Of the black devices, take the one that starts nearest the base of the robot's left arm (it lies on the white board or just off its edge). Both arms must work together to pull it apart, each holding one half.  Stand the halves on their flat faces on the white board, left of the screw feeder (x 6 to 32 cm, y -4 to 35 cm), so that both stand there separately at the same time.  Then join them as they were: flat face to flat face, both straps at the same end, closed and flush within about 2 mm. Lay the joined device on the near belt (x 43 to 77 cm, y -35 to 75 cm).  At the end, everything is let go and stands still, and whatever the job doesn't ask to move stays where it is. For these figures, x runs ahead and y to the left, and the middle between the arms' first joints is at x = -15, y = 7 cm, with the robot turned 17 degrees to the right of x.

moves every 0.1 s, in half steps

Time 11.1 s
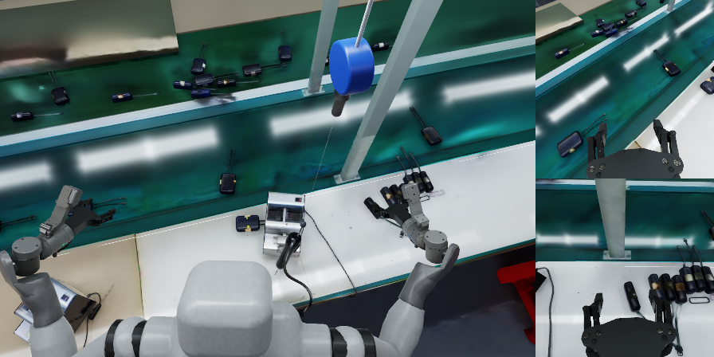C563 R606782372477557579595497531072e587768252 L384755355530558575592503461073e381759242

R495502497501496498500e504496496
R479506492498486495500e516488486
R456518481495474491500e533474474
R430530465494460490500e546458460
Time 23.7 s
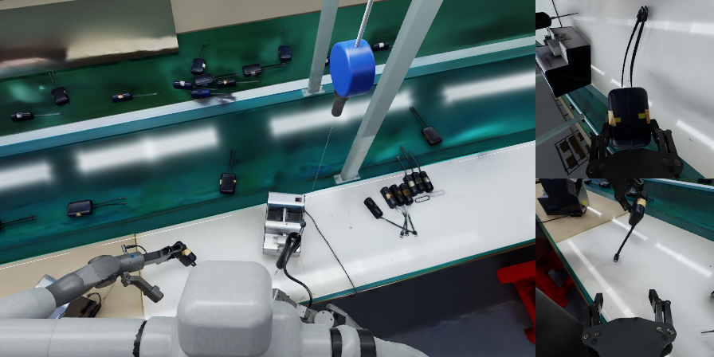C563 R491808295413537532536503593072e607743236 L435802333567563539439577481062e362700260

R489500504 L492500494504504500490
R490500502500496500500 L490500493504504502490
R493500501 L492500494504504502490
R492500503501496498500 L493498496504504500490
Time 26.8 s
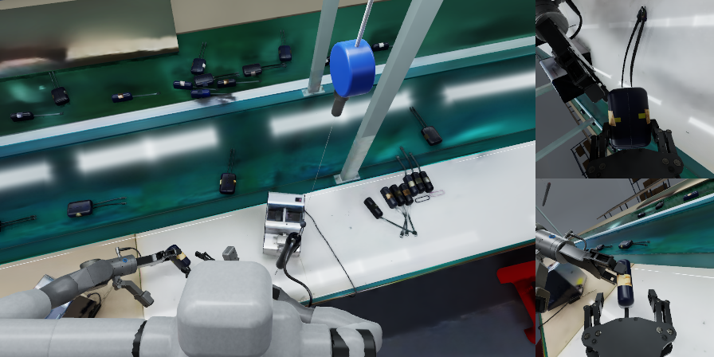C563 R440799324412507546544545578068e572775265 L431801330570561538437577492062e362698260

R472500515502500501495
R478500514502500501482
R479500510500500500483
R482498509500500500490
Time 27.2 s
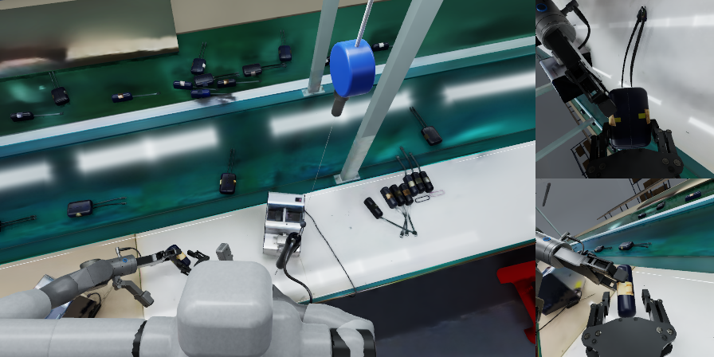C563 R436799327412507546544545578050e568776267 L431801330570561538437577492062e362698260

R487498509
R489500508
R489500508500500500494
R488500507500500500494
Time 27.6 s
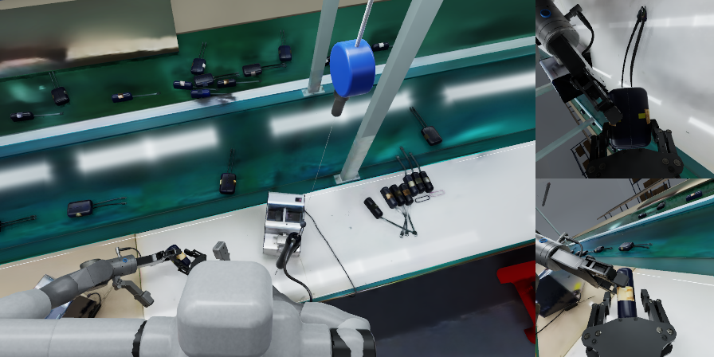C563 R433799328412507546544545578046e565777268 L431801330570561538437577492062e362698260

R488500507
R493500505500500500467
R499500502500500500467
R500498500500500500479
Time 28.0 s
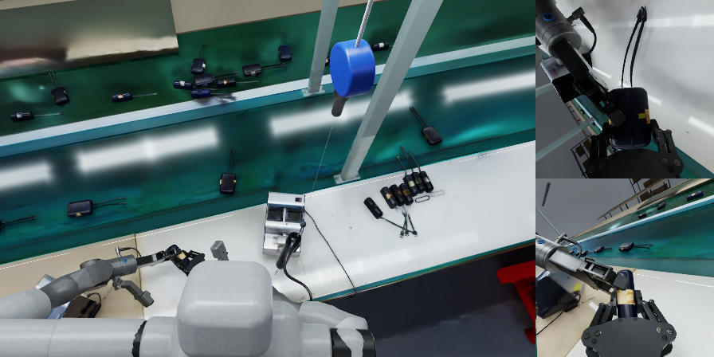C563 R432799329412507546544545578028e564777268 L431801330570561538437577492062e362698260

R499498502500500500485
R499500502500500500485
R500500500500500500485
R500498500
R500498500
R502500501
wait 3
L500500500500500500514
L500500500500500500512
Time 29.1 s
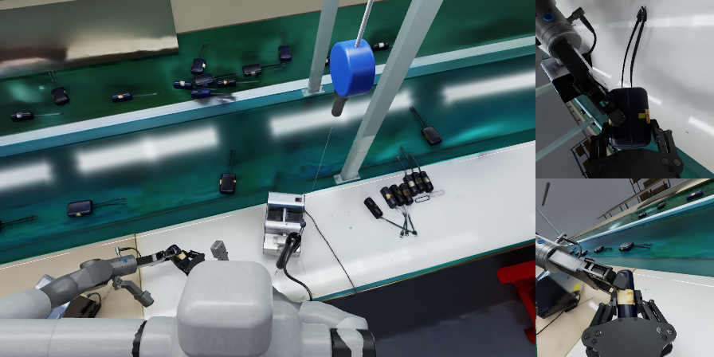C563 R432799329412507546544545578028e564777269 L431801330570561538437577492067e362698260

L500500500500500500509
hold
hold
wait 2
R501496503492500507490 L496490500492500507500
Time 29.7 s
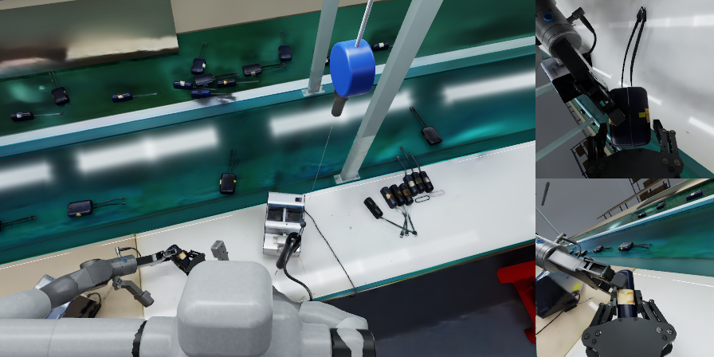C563 R432799329412507546544546577028e564777268 L431801330569562537436576490072e362697259

R503492504484500514490 L491480500485500513500
R504494504483500516490 L492470503487500513500
R505494503480498519490 L494470508487502513500
R507494504477498520490 L496472513488504512500
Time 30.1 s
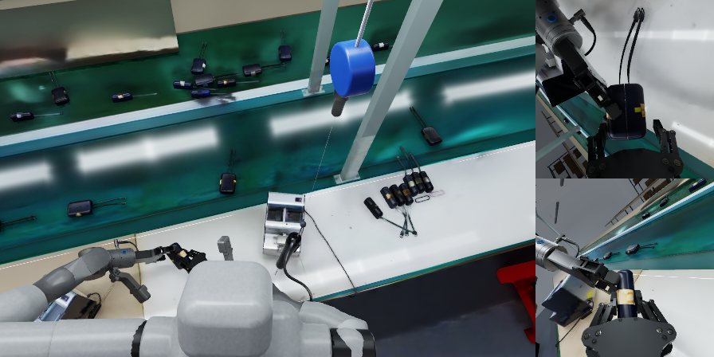C563 R433797330410501544536562570028e564778267 L429797330563573528429568482072e363693258

R504496504484500514490 L497476514492502507500
R504498502481498515490 L499482515496506500500
R505494503476498522490 L500482518497510496500
R507494504473498522490 L499486524502512487500
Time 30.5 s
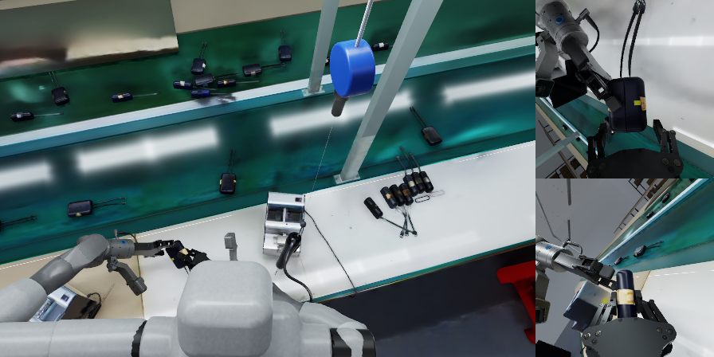C563 R435795330410495543525576560028e563778265 L429793333565573522429568484072e363696258

R505496503471498523490 L500490522505514480500
R505494503473498522490 L497496514508514475500
R505496503474498521490 L498498508511514470500
R505496503474500521490 L497502501509512469500
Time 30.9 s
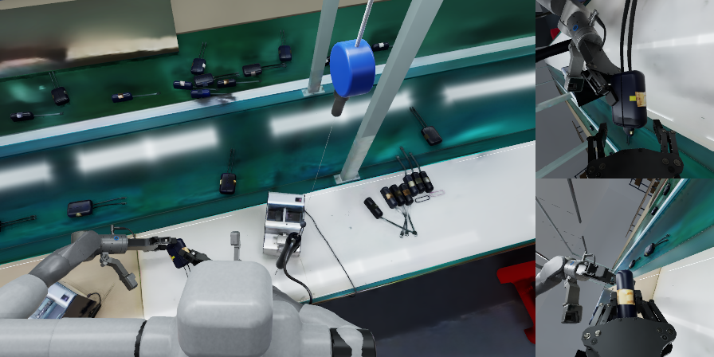C563 R436793331411489544510590543028e562779263 L429791336580557519443582497072e361704261

R504496502477500520490 L497504496507512468500
R503496499477498520490 L497504492508510466500
R504494502474498521490 L497504487508508466500
R505494503472498520490 L498500481503508472487
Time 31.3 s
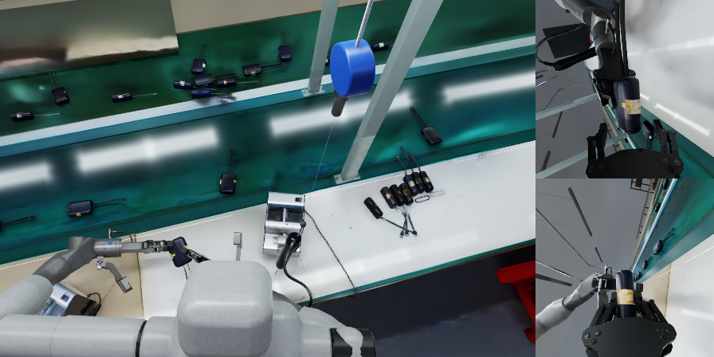C563 R437791332412483545495596526028e560779260 L429790333593534514465593507070e361713264

R504494500474498521490 L501498480500506478487
R503498499485500513490 L501498489500502487491
R501500498487500509490 L504500488496502494489
R501498498485498513490 L506494487494502495490
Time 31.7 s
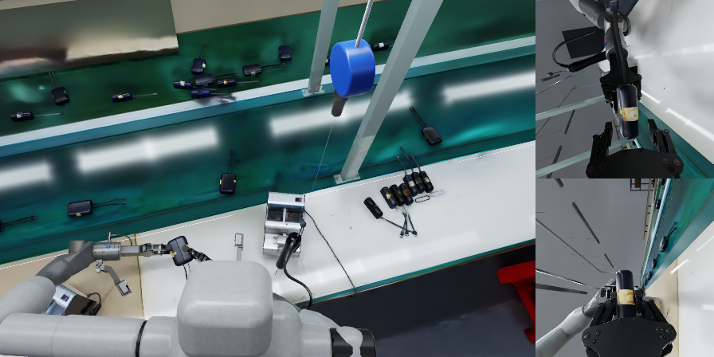C563 R438790332414480547485598513028e559780258 L429789331596526512473596507054e361716265

R501496498486498511490 L506494487494502495494
R501498498487500509490 L510494489495500497495
R501498498488500510490 L512494490493500501500
R499496497488498510490 L510494489492500503500
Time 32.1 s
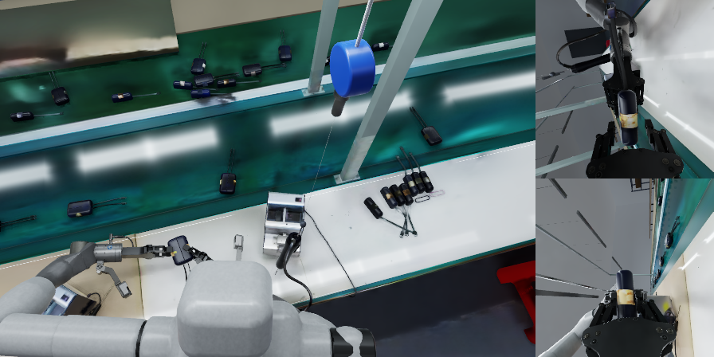C563 R438789332415478549477597504028e558780256 L431788329596525510474597502047e361715265

R500500500490500506490 L509494491493500501500
R499500497493500505490 L510496494495500502500
R499500497493500505490 L509498495494500504500
R499498497493500505490 L508496497494500504500
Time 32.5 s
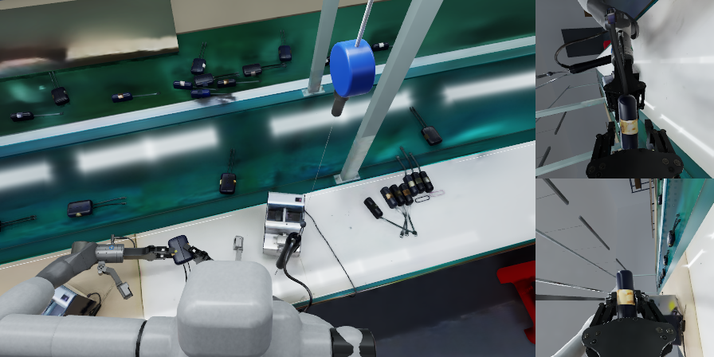C563 R438789333416477550474596499028e557780255 L433788327596528509472596498047e361713264

R499500497493498505490 L510494498495500502500
R499498497493498505490 L510496498495500502500
R500498500496500504490 L507496499
R499500497496500504490 L507496499496500503500
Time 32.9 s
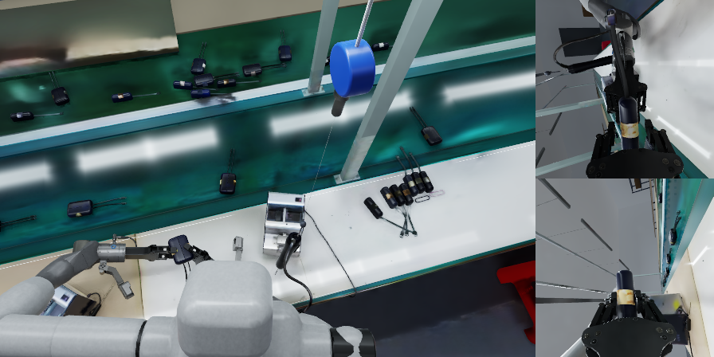C563 R438788333417476550470595496028e557780255 L434787327595530509471595495047e361712264

R499500497494500504490e504500506 L509498500496500504500
R499502497494500504490e505498507 L511496501496502504500
R497500496496498503490 L511496501496502503500
R499498497496498503490 L511496501496500503500
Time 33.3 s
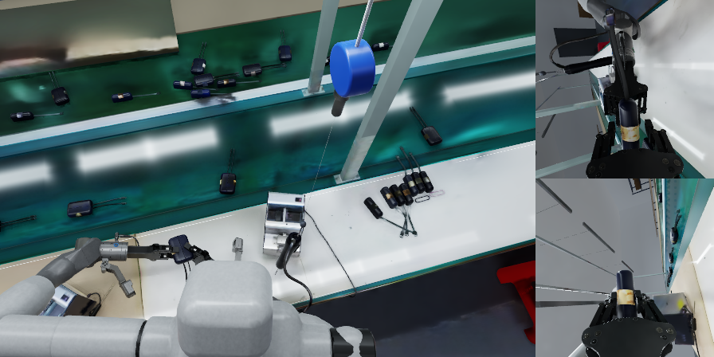C563 R439788333418476552468594492028e557780255 L436787327594533507468594492047e361712264

R499498497496498503490 L509498500495500502500
L504498500497500501465
L502498501500500500465
L503498499500500500478
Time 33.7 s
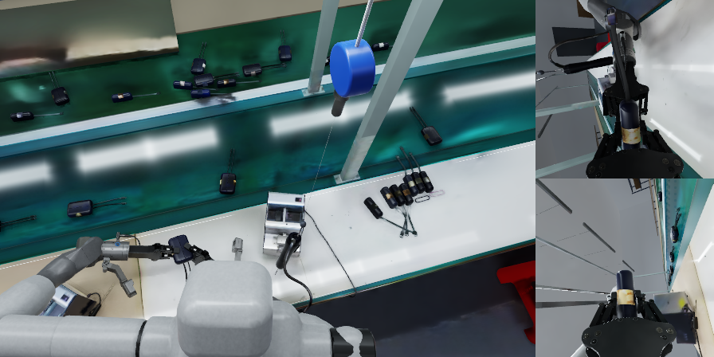C563 R438788333418476551467594491028e557780255 L437787327594534507467594490028e361712264

L501500498500500500485
L501500498500500500485
L502500501500500500485
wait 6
R507504504 L495498497
R516508508 L491496496
R523512512500502496490 L485496495497498501490
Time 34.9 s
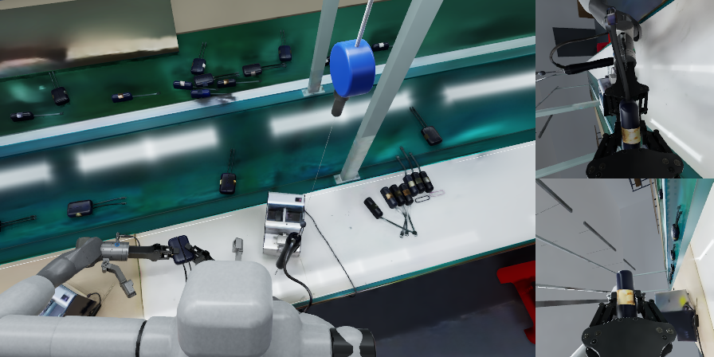C563 R440789333417476551467594490028e558780255 L436786327594534507467594490028e361711264

R529516519501504489490 L482498496497494501490
R524514514503504477490 L483506498490486502490
R521514512505506467490 L484514501484480501490
R520510510507506463490 L485518499483478503490
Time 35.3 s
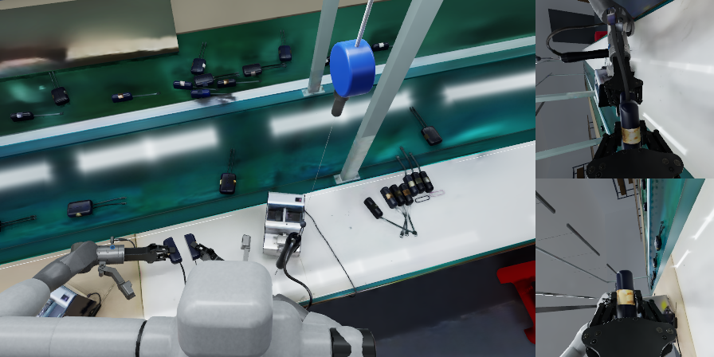C563 R444792335415491553485599493028e564779255 L433787327593535515469593479028e361707262

R516510508507504463490 L487518500482478505490
R516508508508504466490 L488518501480478504490
R515508510509504464490 L487518503481478502490
R513510509509504464490 L488520501480478504490
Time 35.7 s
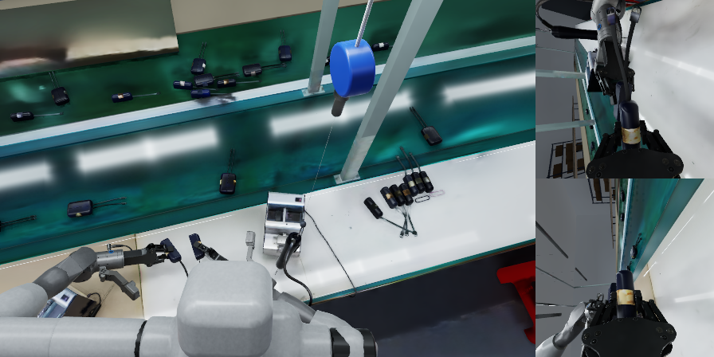C563 R447796336417512555513599498027e569777256 L431791329588539526472588461028e361703261

R513506509509504464490 L490520502479476505490
R513508509509504464490 L490520502478476505490
R513506509511504465490 L490520502478476505490
R513508509511502465490 L489520504478474505490
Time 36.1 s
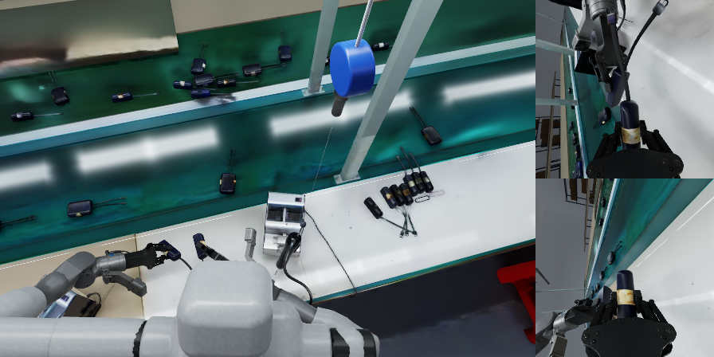C563 R450798337424530558539592503027e570777259 L429795331581547535479579443028e362699261

R513508509511502465490 L489520504478474505490
R514510512511502465490 L489520504477476506490
R511510510511502465490 L489518504477476506490
R511508510512500466490 L490518506477474506490
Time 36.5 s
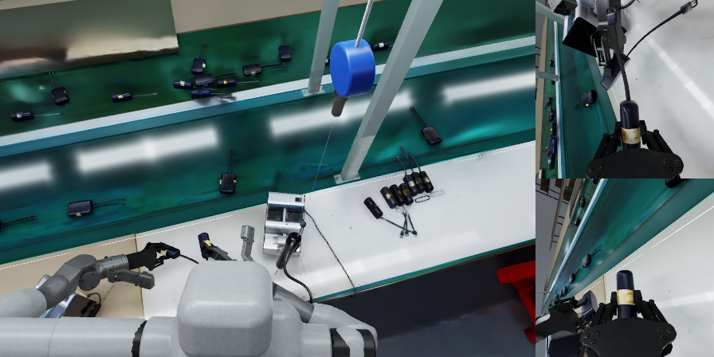C563 R454802339436545562563578509027e569776264 L426799332571557541489567427028e363696260

R509508509511500468490 L490518506474474507490
R511510510511500468490 L492518507475474505490
R509510509511500468490 L491516509477474506490
R513512511513500469490 L492518507474476507490
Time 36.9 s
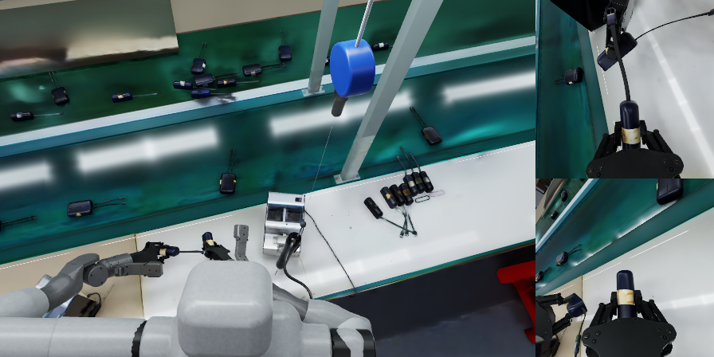C563 R456804341448554566579559514027e566777269 L424804333560568542503551414028e363695260

R513514511512498470490 L493516510475476505490
R513518509511498470490 L494514513477476506490
R513516511512498470490 L492516512476476508490
R513516511512496470490 L493516514477476506490
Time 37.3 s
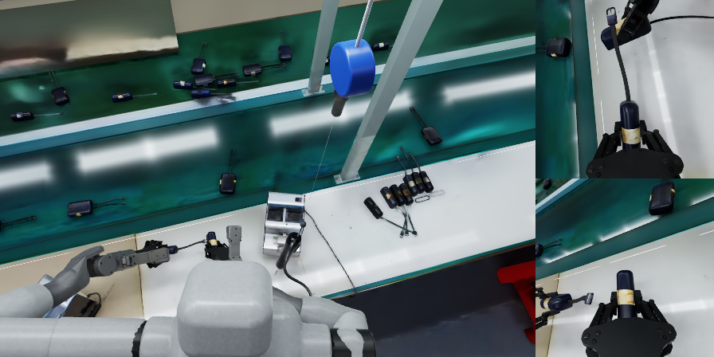C563 R459808342459559570590539520027e564776273 L422808335548579538518533407028e362698261

R514518512512496470490 L493516514475476505490
R514518512513496473490 L491516513475478505490
R515520510512496475490 L489516517477478506490
R515522510512496477490e491504496 L489518517477478506490
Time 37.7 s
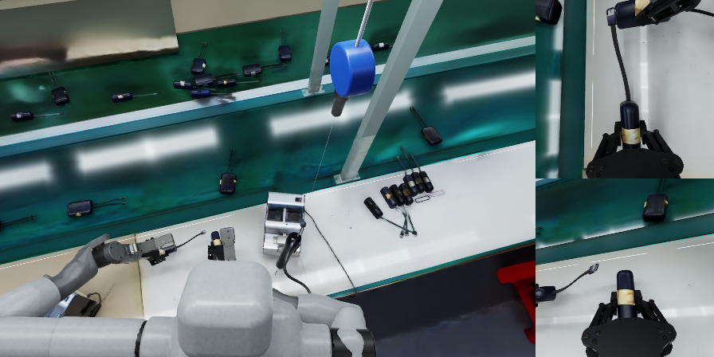C563 R462811344468559574595518526027e562776276 L420812337539588528533516407028e361706263

R515520510511496478490e491504491 L492518516479478507490
R515526505507496481490 L492518516481482506490
R514524507508496484490 L493520514482484505490
R512524508506496487490 L491522513487486503490
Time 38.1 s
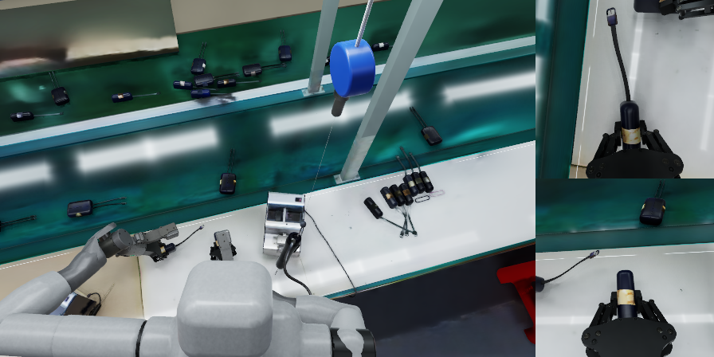C563 R465815345473558577595505530027e561776275 L418817338532593519544503410028e361716266

R512526508505498489490e499504488 L493520510490490502490
R508518506505498494490e497506483 L493514505495496502490
R504520500 L496512507499498502490
R504520502 L496516504
